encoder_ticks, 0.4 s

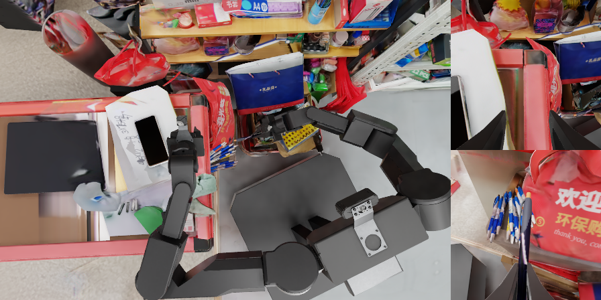R joints -30 16 51 -81 -32 38 32, 386 80 361, 11 84 -54, 99 -13 0, 8. L joints 67 -68 -59 113 83 19 -61, 466 294 641, 60 -27 -75, -40 -92 2, 39. Camera 289 255 1654, 7 -4 -100, -43 -90 0
1708,2233,2628,1126,1683,2486,2411,8,2808,1276,1373,3337,2990,2267,1360,39

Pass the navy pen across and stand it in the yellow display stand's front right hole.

1867,2384,2500,972,1742,2410,2163,3,2873,1438,1341,3393,2966,2300,1275,40
